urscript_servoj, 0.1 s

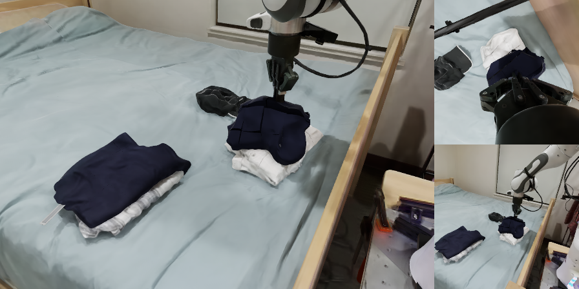R joints -2 1 -27 -136 -1 137 -73, 431 -246 178, -2 -1 -100, -71 70 0, 10. Camera 202 489 534, 41 -72 -56, -87 -49 0
servoj([-0.0376, 0.0252, -0.4724, -2.3759, -0.0198, 2.3907, -1.2681])
rq_move(227)

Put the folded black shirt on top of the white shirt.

servoj([-0.0719, 0.1077, -0.4831, -2.3558, 0.0704, 2.4495, -1.3882])
rq_move(255)
